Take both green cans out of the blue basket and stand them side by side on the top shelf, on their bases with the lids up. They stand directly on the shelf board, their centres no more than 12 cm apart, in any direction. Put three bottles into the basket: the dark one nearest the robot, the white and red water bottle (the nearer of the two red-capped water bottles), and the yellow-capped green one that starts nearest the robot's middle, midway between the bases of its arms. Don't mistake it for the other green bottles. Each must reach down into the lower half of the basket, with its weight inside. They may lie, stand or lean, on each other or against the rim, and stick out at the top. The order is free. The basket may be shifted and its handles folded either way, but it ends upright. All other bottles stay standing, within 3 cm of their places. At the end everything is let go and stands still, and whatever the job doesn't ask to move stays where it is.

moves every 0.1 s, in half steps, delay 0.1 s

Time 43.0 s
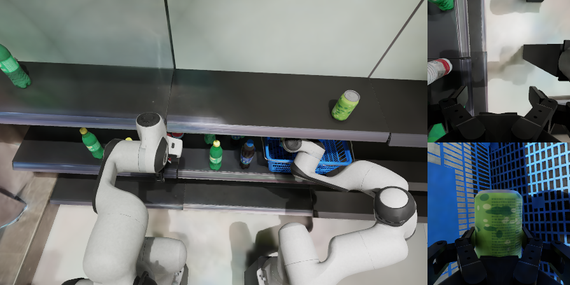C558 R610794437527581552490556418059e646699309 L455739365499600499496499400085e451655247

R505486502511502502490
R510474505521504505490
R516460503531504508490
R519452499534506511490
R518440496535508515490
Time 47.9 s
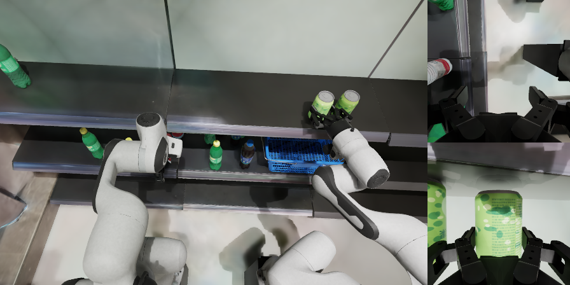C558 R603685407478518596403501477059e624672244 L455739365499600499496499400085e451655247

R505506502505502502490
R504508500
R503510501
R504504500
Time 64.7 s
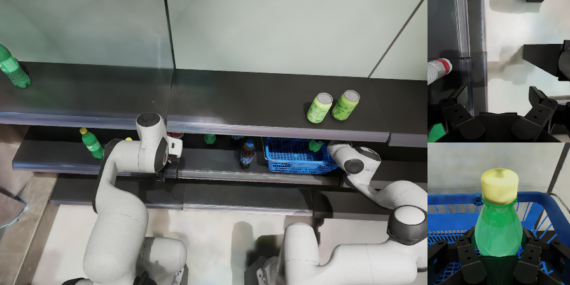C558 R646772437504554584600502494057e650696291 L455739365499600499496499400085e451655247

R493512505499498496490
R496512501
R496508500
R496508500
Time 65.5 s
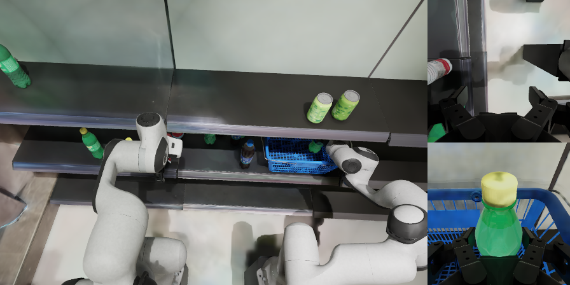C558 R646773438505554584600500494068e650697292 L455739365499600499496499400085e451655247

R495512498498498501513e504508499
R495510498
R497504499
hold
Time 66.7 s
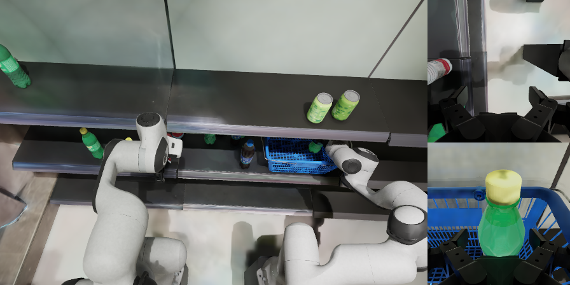C558 R645773436504555584600500495084e650697290 L455739365499600499496499400085e451655247

R488468432500502500500
R482476440
R475484443
R465490445502502499500e498502430
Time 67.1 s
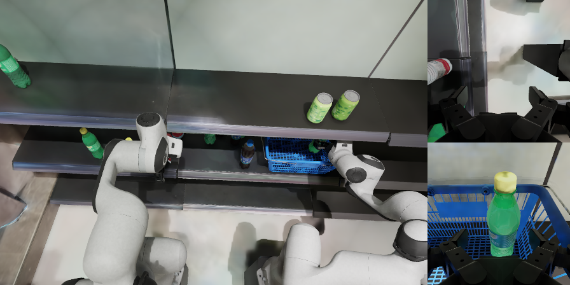C558 R642767424504555584600501495084e648691278 L455739365499600499496499400085e451655247

R457494446e499510428
R455492446
R455488448500502500500
R453484453
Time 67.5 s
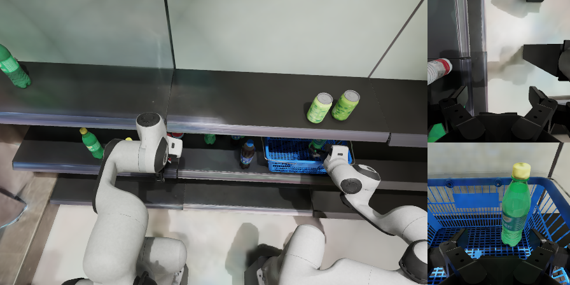C558 R634766412505554584600501494084e647690265 L455739365499600499496499400085e451655247

R448482457499504498500e481490449
R447482460e480490452
R448480462497504499500
R443482468496506500500
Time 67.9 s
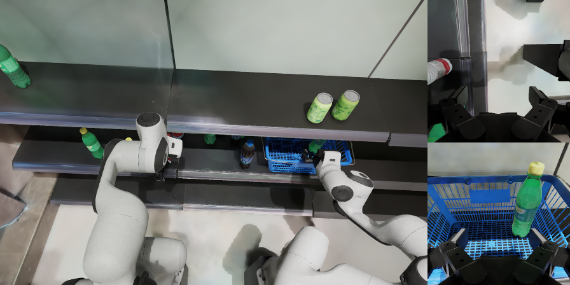C558 R623762404506554584600501492084e643687256 L455739365499600499496499400085e451655247

R439482473493508498500e470466481
R434484477495506498500
R437486480495506498500
R439488484494508496500
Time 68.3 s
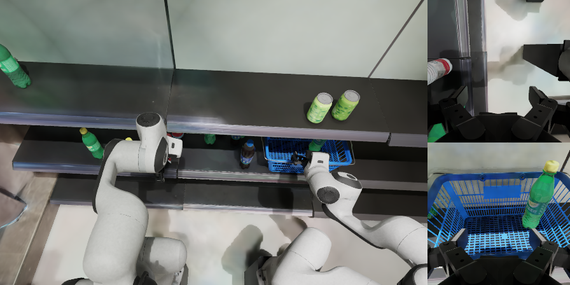C558 R610759398510557581599500488084e637682253 L455739365499600499496499400085e451655247

R436490487494510496500
R431492493494510496500
R433492497497510497500
R432494501497510497500
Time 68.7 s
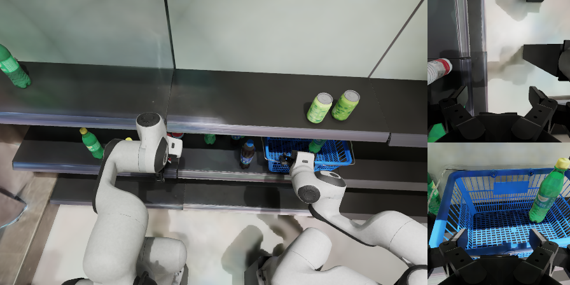C558 R596757396516560578598496483084e634676255 L455739365499600499496499400085e451655247

R430494502499510496500e477458553
R430496502498510494500e469452560
R433494503500512494500
R430498502501512497500
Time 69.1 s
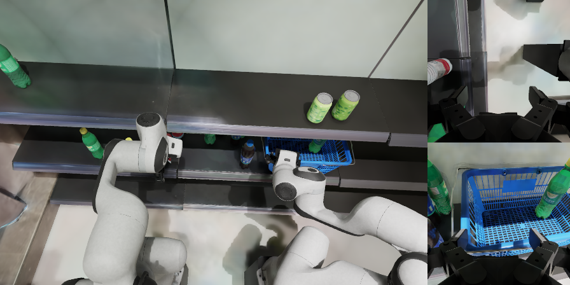C558 R582757395523561576597493476084e630669264 L455739365499600499496499400085e451655247

R430500502501512497500
R432502501501512497500e448456568
R430502507503514497500e427448574
R430506507504514499500
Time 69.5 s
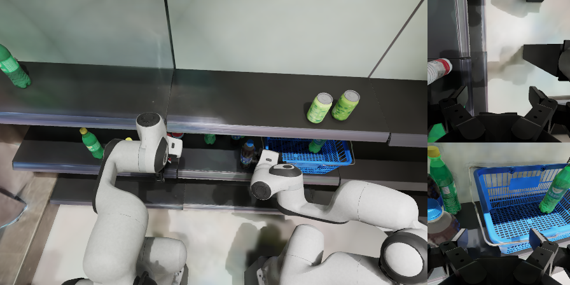C558 R568757395531560574594492468084e622662278 L455739365499600499496499400085e451655247

R439508508504512499500
R460504506502508499500
R471508508503506501500
R474510510503506503500
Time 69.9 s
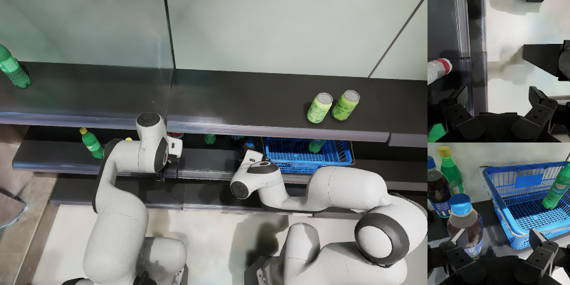C558 R557759396537558573592491461084e608654289 L455739365499600499496499400085e451655247

R470514511503506501500
R474510510503504501500
R480506509503504501500
R485506506e466492506
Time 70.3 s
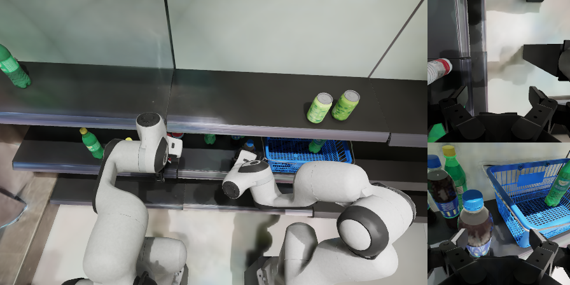C558 R552761397539556573590493457084e599651293 L455739365499600499496499400085e451655247

R486506507
R481506507503502501500
R485504506
R487504505501502502500
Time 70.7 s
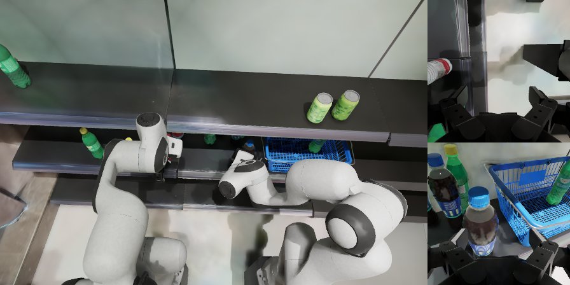C558 R550763398540556573590493456084e593650294 L455739365499600499496499400085e451655247

R493500505
R498498505
R497498503
R496498501
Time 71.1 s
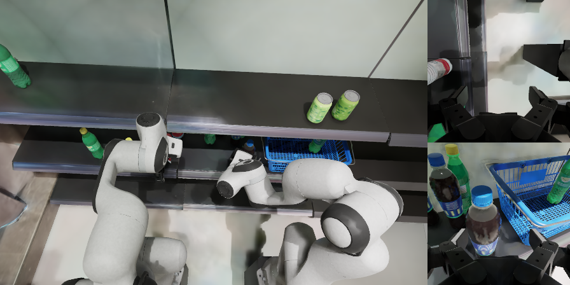C558 R549763398540556573589494455084e590650295 L455739365499600499496499400085e451655247

hold
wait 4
R491512510503504501500
R480524520505506502500
R478534532505506502500
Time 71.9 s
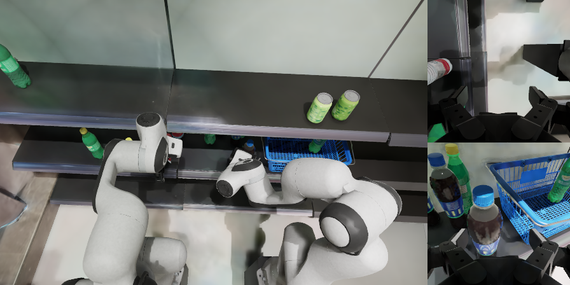C558 R548764399541556572589495454084e587650296 L455739365499600499496499400085e451655247

R483536534506504504500
R503534537504504505500
R514532538
R515528535
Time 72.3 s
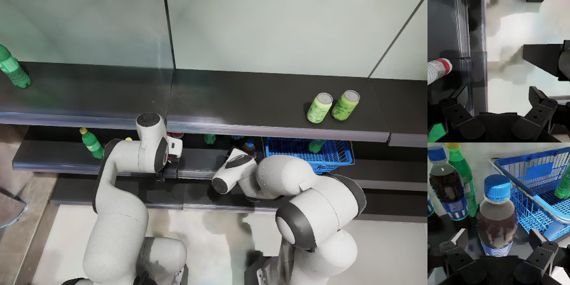C558 R546771406542555573587499451084e564650297 L455739365499600499496499400085e451655247

R514526533
R510516522
R505510509
R500504500501500502460
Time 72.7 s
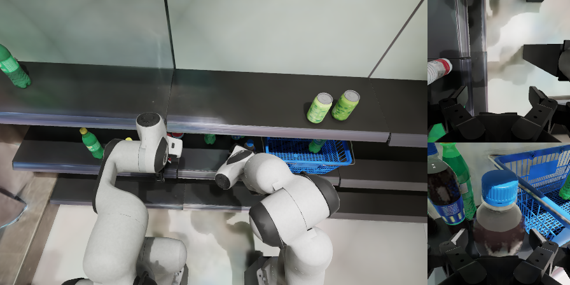C558 R548775412542554573587499451084e551653299 L455739365499600499496499400085e451655247

R502504499501502502460
R502502499500500500460
R500502500500500500460
R500504500500500500460
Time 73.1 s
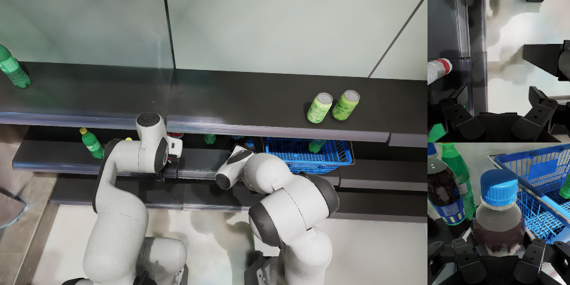C558 R548775412542554573587500451063e551653299 L455739365499600499496499400085e451655247

R500504500500500500460
R500504500500500500460
R500504500500500500460
R500490500
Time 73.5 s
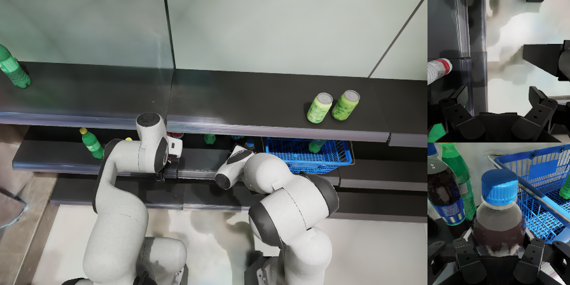C558 R548775412542554573587500451062e553653299 L455739365499600499496499400085e451655247

R500476500
R497458492504498505490
R496444489508496510490
R495450481509492514490
R499458479509492514490
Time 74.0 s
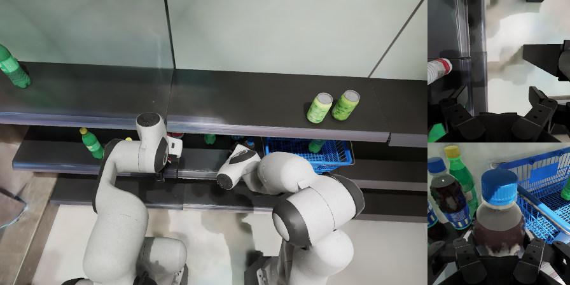C558 R547768410537555575588506452062e567650298 L455739365499600499496499400085e451655247

R501476491507496506490e568500494
R500490500e511500494
R496498506
R493496505
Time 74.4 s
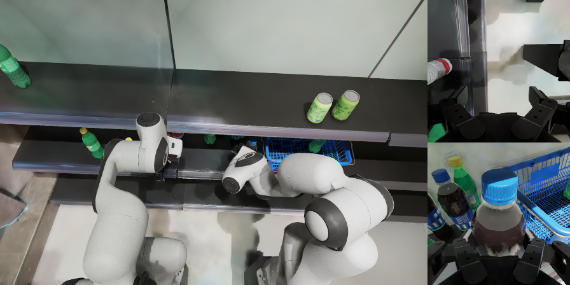C558 R547764407533554578588512455062e583649297 L455739365499600499496499400085e451655247

R501494504
R504494505
R499494503
hold
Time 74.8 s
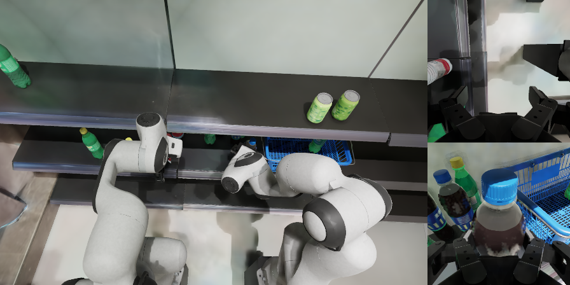C558 R547764408533554578588512455062e582649297 L455739365499600499496499400085e451655247

hold
hold
hold
R504490492503494509490
R507480485504490518490
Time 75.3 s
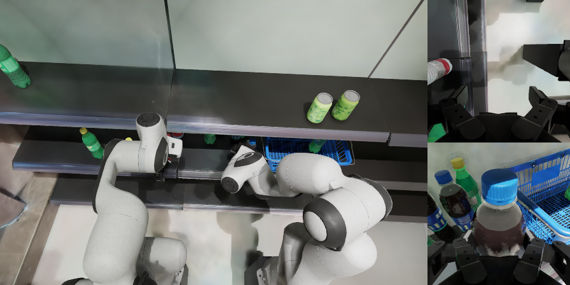C558 R547763408532553578589512455062e585650296 L455739365499600499496499400085e451655247

R519466476507486530490
R526458473509486531490
R523452475511484534490
R526456471511484534490
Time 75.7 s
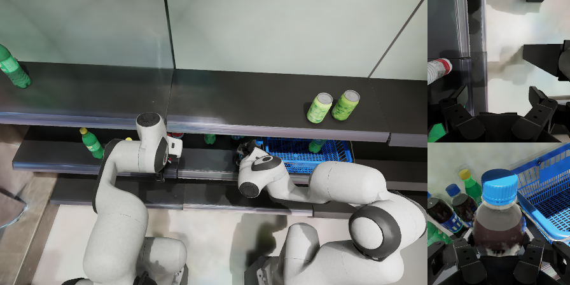C558 R550756404514554583588533464062e610656288 L455739365499600499496499400085e451655247

R534454477509482535490
R540456477509482535490
R547456478508482533490e564566408
R547456478509484531490e548564416
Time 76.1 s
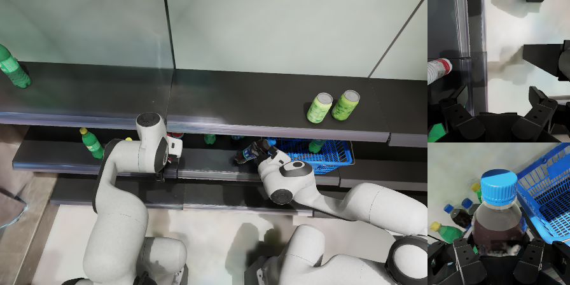C558 R558747399491548587580556477062e631669271 L455739365499600499496499400085e451655247

R550462479508486529490
R551464481508488529490
R555472482510490526490
R560474482509492524490
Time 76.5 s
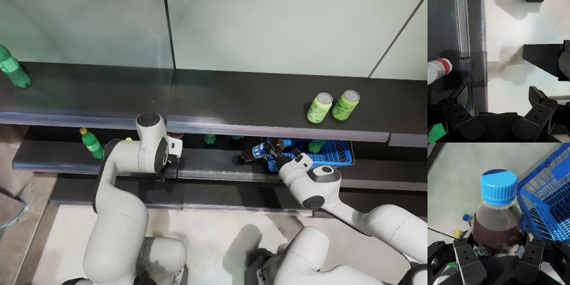C558 R569739396475539589568572487062e640683256 L455739365499600499496499400085e451655247

R558476483510492522490
R558480489511494517490e525586459
R563484496512496515490e524588466
R561486497510498516490
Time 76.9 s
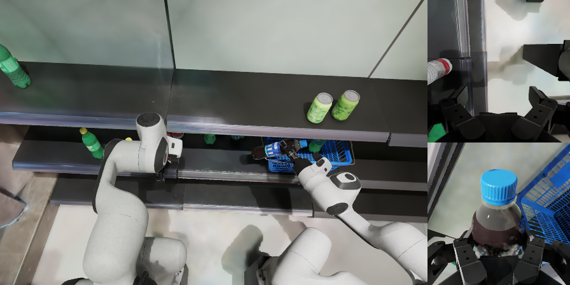C558 R583735394468529590558581495062e644697247 L455739365499600499496499400085e451655247

R559494504510498509490
R561500516509500501490e512544498
R554504520507500502490e517552506
R546514528506500500490
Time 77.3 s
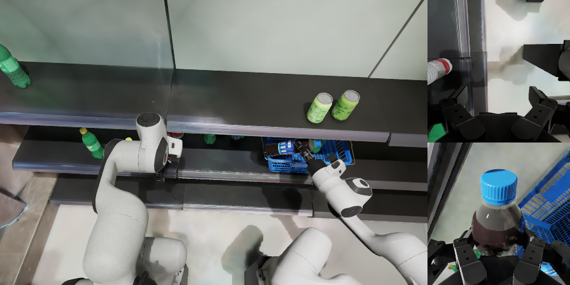C558 R597735396469522592555583499062e647708244 L455739365499600499496499400085e451655247

R546522532505502492490
R544522537503504490490
R534526541500502487490
R527534539498500484490
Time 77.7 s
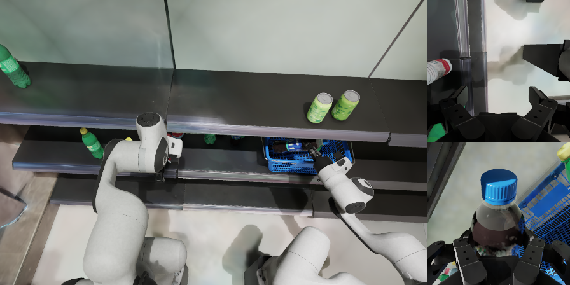C558 R608741403474522594561579499062e650716248 L455739365499600499496499400085e451655247

R526540537498500482490e514516533
R523538539497500480490e514516533
R519540540495502481490
R513540542494502477490
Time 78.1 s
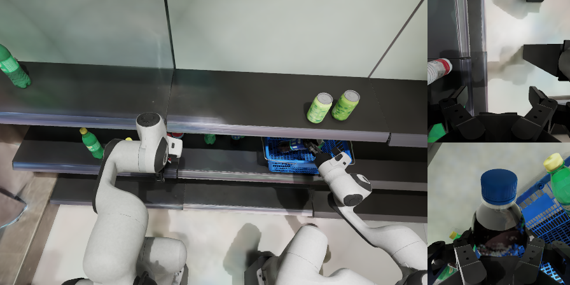C558 R614750411479529594573569495062e653717256 L455739365499600499496499400085e451655247

R514536548492500473490
R510534550489500470490
R510532552488500468490e505476556
R508526550488500466490e503478554
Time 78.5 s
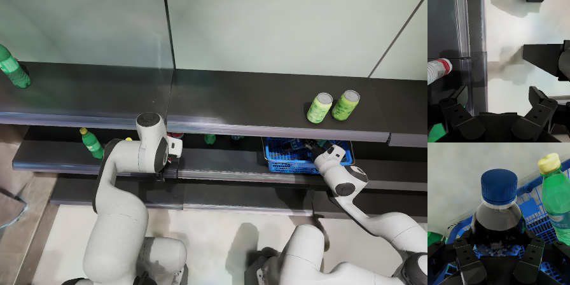C558 R618760421489539591586550489062e655713266 L455739365499600499496499400085e451655247

R506526547488500466490
R505522543488502466490
R504514545488502466490
R498502529493500481490
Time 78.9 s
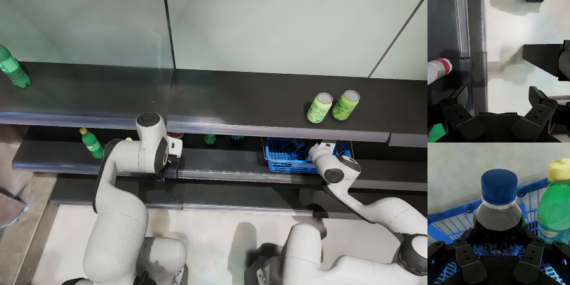C558 R621766431502549587596525484062e655708277 L455739365499600499496499400085e451655247

R498506522494500485490e495488527
R504514516494502483490e497496520
R503512514495502487490
R489506517497498491490
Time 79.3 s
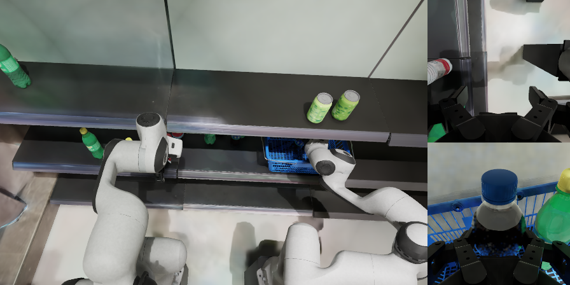C558 R622769435511553584598511481062e654703284 L455739365499600499496499400085e451655247

R498506511496500489490
R503510508496502489490
R491502505
R494500502499498498490
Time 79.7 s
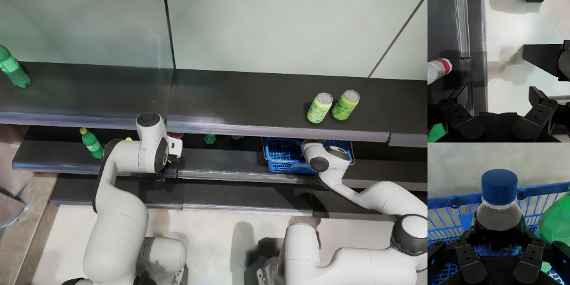C558 R621772438515554583598503480062e653702289 L455739365499600499496499400085e451655247

R502506499499500496490
R500510500
R494504502501498497490e501506504
R492500503
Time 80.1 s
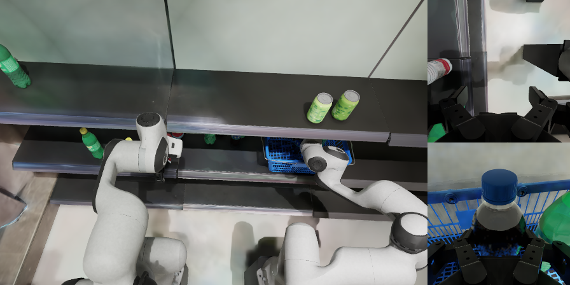C558 R622774438517555582598500480062e652702290 L455739365499600499496499400085e451655247

R496500500
R497502499500500500523
R497502499498500501523
R497502499498500501523
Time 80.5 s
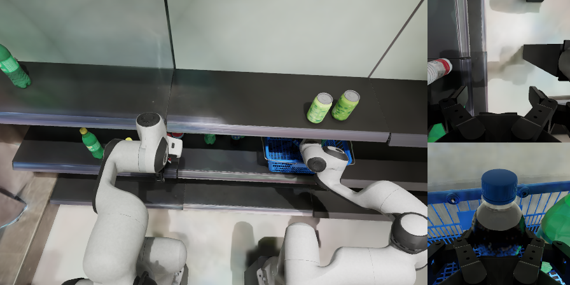C558 R622774438517554582598500480065e653703290 L455739365499600499496499400085e451655247

R495500498500500500517e501504497
R495500498500498500509e503504497
R497500497
hold
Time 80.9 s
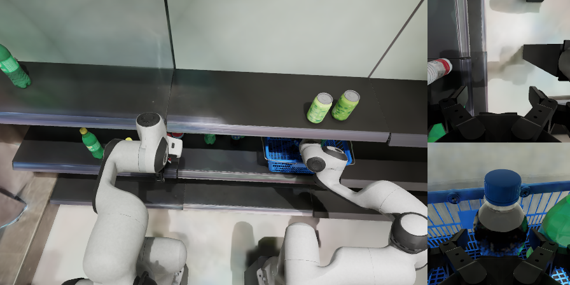C558 R621774438517554582598499481085e653703290 L455739365499600499496499400085e451655247

hold
hold
hold
hold
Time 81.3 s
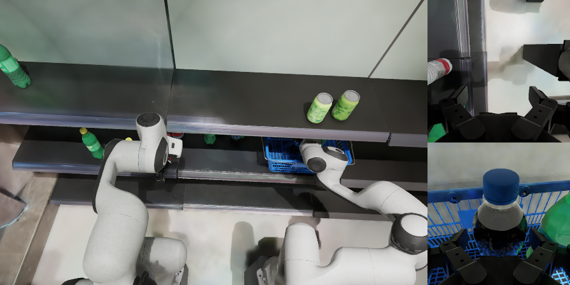C558 R621774438516554582598500481085e653703289 L455739365499600499496499400085e451655247

hold
R495488481
R493474462
R482466440501496502500
R478466434503490503500
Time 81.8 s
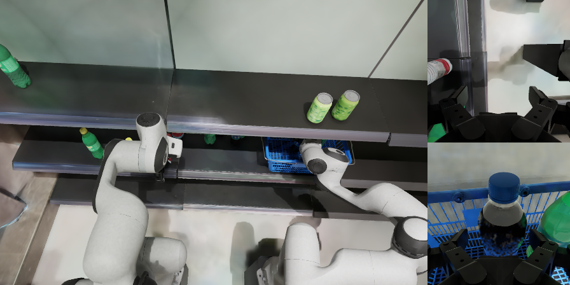C558 R619771434515554583598500482085e653701286 L455739365499600499496499400085e451655247

R473476444503488503500
R465484451506486504500
R448488457507480506500e506524457
R442490457508478505500e510536458
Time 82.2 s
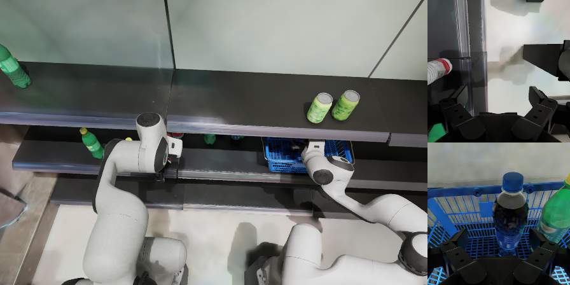C558 R612766423505552585600503492085e652699274 L455739365499600499496499400085e451655247

R447490460508478504500
R441490460508478504500
R441488466506480504500
R440486471506482504500e507534478
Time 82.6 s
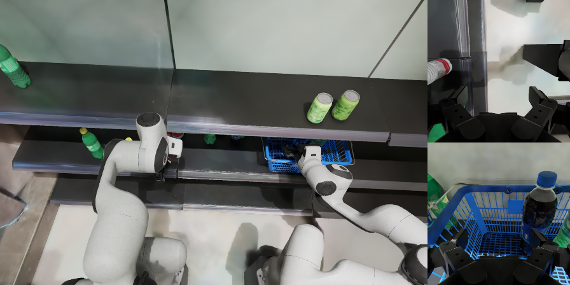C558 R600764415489547587599507508085e653705268 L455739365499600499496499400085e451655247

R438482470506482504500e509540478
R438484470506482504500
R441486473504482500500
R439484478504482499500
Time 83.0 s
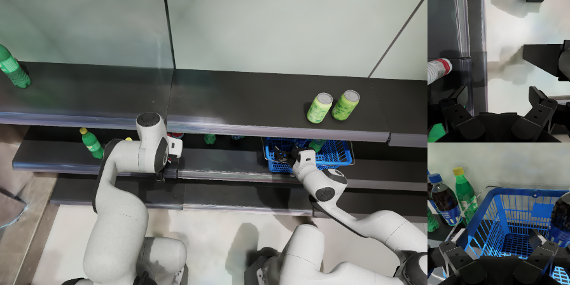C558 R587760409476543587597509522085e654710265 L455739365499600499496499400085e451655247

R435484479502482499500e503510508
R432488482502484499500e507518512
R432490484502484499500
R433494486502484499500
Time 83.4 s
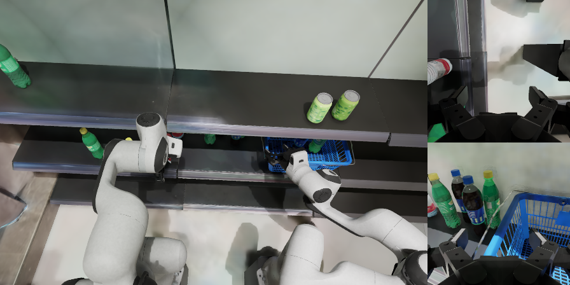C558 R573756405466541585594507534085e655711267 L455739365499600499496499400085e451655247

R432496489501482497500
R432498489501484497500e505506537
R432502489499484496500e506512538
R431504491499486496500
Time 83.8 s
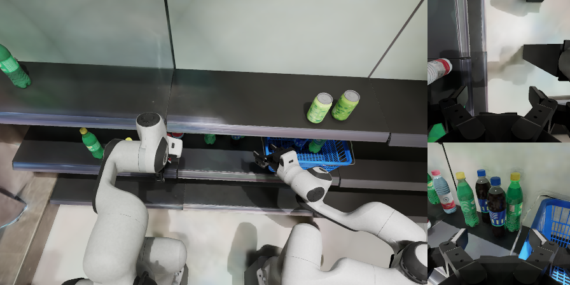C558 R559755403456540580589505546085e656712274 L455739365499600499496499400085e451655247

R430506494499484496500
R430510494499486498500
R430512496499486498500
R432514500499486496500
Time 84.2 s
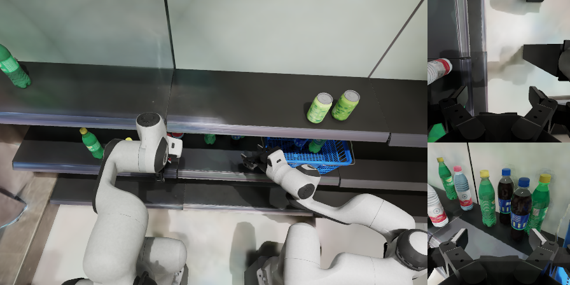C558 R544756401449542575583503555085e656714284 L455739365499600499496499400085e451655247

R432514500499486496500
R430516502497488497500e491516567
R430516502497488499500e488518566
R432516501497488499500
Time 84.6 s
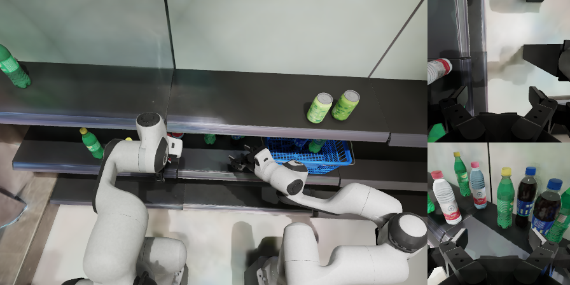C558 R530758400443544569578502563085e654715297 L455739365499600499496499400085e451655247

R434516505499488498500
R432514506499490498500
R430514507497490499500
R431516508497490499500
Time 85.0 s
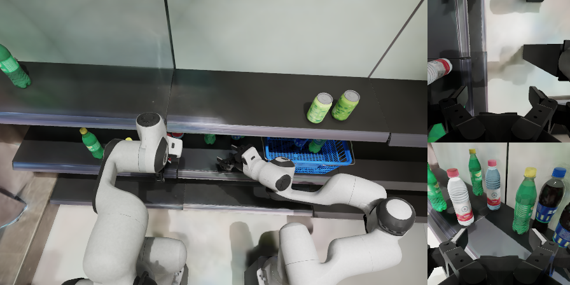C558 R515760401437545564572502569085e650718311 L455739365499600499496499400085e451655247

R430514513499492498500
R432512512500492500500
R430512513498494501500
R433512514498494501500e454502562
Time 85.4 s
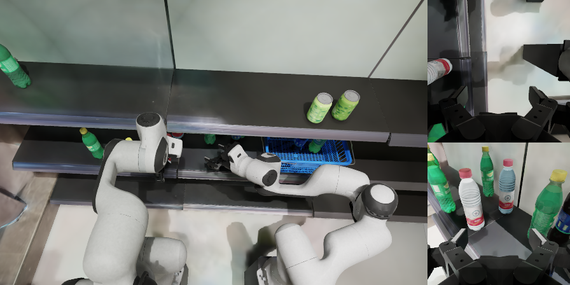C558 R501763402434546559568502574085e643720324 L455739365499600499496499400085e451655247

R433510516500496500500e452494560
R431508515501496502500
R432510517
R434512518501496502500
